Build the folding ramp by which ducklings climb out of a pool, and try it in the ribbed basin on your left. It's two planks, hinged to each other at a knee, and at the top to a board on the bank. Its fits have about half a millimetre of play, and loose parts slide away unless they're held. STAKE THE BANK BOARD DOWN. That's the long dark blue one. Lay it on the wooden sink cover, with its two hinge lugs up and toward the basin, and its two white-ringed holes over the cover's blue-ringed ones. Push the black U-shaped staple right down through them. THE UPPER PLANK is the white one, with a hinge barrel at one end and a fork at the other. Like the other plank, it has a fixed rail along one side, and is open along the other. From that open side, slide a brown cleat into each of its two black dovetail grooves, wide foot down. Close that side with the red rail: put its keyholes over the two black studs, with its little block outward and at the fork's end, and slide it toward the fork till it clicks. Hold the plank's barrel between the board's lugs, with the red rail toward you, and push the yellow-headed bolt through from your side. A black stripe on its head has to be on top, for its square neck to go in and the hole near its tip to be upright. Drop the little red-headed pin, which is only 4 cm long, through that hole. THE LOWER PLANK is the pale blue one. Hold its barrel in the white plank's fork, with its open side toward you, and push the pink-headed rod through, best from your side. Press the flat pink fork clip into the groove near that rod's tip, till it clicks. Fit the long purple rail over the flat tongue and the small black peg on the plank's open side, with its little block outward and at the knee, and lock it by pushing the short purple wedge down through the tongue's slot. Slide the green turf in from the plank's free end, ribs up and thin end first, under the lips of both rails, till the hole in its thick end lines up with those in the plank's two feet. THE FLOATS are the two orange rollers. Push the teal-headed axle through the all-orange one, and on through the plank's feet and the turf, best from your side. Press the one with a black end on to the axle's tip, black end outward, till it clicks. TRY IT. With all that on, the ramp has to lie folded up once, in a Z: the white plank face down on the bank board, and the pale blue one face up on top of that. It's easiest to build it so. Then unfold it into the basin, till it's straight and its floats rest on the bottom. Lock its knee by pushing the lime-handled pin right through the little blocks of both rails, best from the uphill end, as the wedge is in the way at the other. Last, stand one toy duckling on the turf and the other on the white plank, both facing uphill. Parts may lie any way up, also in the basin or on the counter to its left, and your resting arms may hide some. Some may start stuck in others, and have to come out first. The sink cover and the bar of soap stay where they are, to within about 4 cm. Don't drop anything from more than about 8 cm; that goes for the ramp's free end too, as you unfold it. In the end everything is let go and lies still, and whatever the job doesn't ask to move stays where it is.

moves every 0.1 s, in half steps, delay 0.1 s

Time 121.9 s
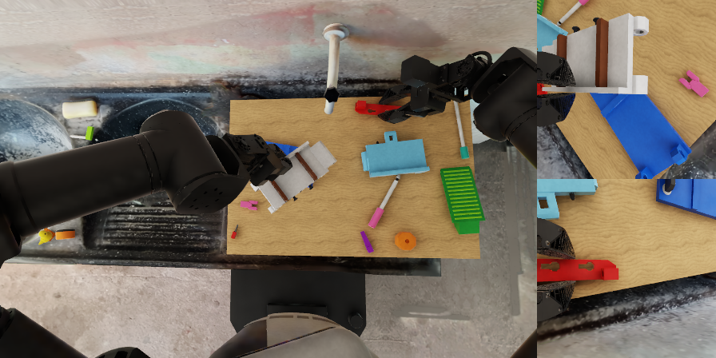C581 R559709322450587506512500599027e606614243 L499682287533593519440505580006e421571241

R499430504
R500430502
R500456502
R502484502
hold
